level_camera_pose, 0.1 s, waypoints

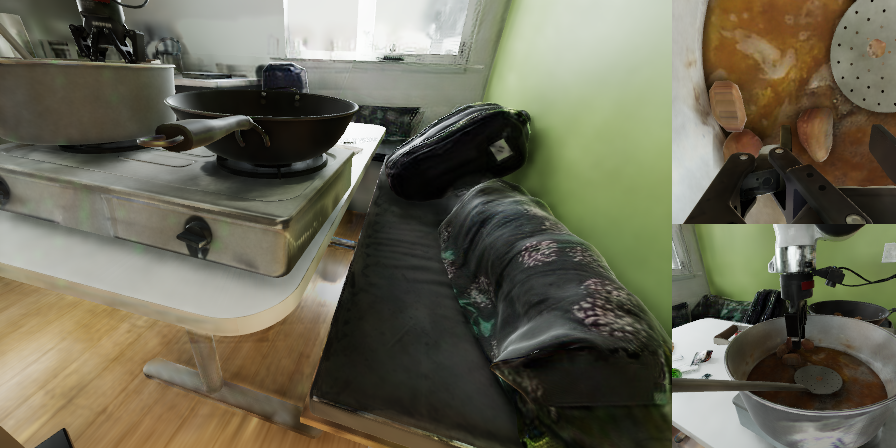R -493 46 704, -3 100 -4, -100 -3 4, 62. Camera 287, 2 50 87, 100 -5 0
R377512426497600496400497504062

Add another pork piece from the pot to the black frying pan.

R377516429500600499400500506062
